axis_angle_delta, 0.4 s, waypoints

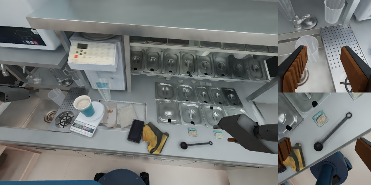R 381 -501 414, 27 3 -96, -66 -72 -21, 68. L 621 440 394, 67 -25 -70, -32 -95 3, 34. Base. Camera 236 -118 908, 59 -3 -81, -1 -100 3

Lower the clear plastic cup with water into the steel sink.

right position: 0.0 0.0 0.0
left position: 0.5 -15.2 4.7; rotation: -0.28 -0.71 0.64 5.6; gripper: 3.4
